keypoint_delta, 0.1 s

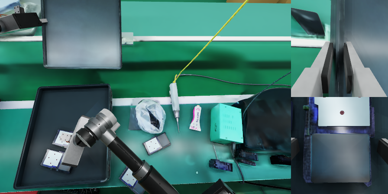R -260 632 88, -45 89 10, 21 0 98, 74. L -414 454 549, 29 52 80, 93 -34 -12, 9. Camera 741, 3 91 42, 100 -4 0

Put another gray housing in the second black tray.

R500500500499500495501500505 L500500500491503501509497499
